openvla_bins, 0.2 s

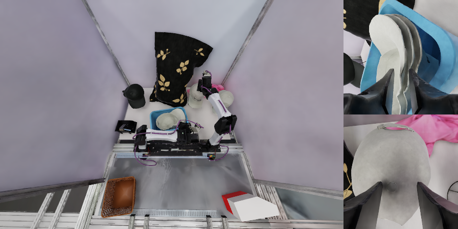R 283 -251 900, 15 -52 84, 99 11 -11, 50. L 86 76 800, 15 -60 79, 48 74 47, 21. Camera 955, -3 -49 -87

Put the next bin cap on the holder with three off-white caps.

128 126 128 129 128 130 154 127 126 130 128 126 126 61
